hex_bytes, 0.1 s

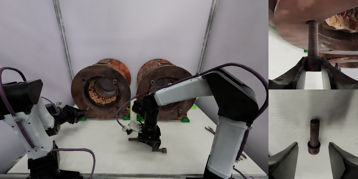R 103 451 400, -5 100 0, 9 1 100, 45. L -312 388 580, 37 14 92, 31 -95 2, 22. Camera 500, 0 37 93, 100 0 0

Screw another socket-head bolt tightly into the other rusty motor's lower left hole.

8008008008008008008138027F9805800800800FFF
